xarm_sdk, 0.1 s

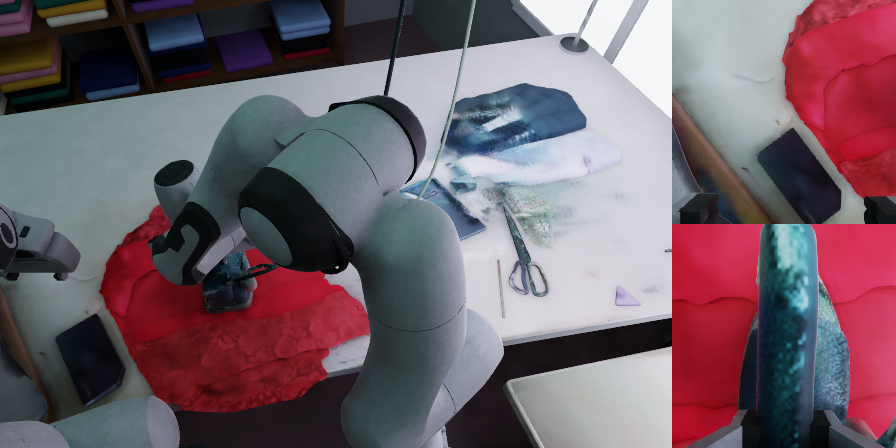R 401 77 121, -4 -2 -100, 4 -100 2, 23. L 373 383 236, -1 0 -100, -22 -97 0, 78. Camera -150 -72 979, 56 -13 -82, -22 -97 0
right.set_servo_cartesian([400.6, 77.2, 120.6, 179.0, 2.5, 2.3])
right.set_gripper_position(249)
left.set_servo_cartesian([373.3, 383.4, 235.5, -180.0, 0.3, -12.8])
left.set_gripper_position(850)

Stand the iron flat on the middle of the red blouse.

right.set_servo_cartesian([398.5, 79.5, 118.6, 179.8, 0.2, 2.3])
right.set_gripper_position(0)
left.set_servo_cartesian([373.3, 383.3, 235.7, -179.9, 0.3, -12.8])
